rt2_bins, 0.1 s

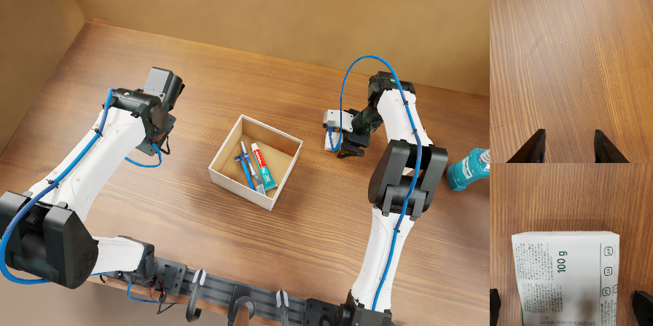R 477 -178 19, -4 26 -96, 100 7 -2, 89. L 292 302 164, 25 39 -89, 96 -24 16, 34. Camera -19 -14 832, 40 11 -91, 25 -97 0

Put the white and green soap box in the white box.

0 128 128 128 128 128 128 23 127 133 128 128 127 131 163
